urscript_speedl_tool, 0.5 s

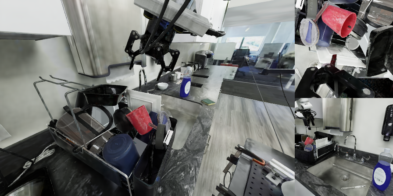R -12 86 331, -37 92 13, -92 -38 8, 84. Camera 438, -1 46 89, 100 2 0

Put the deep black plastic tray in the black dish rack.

halt
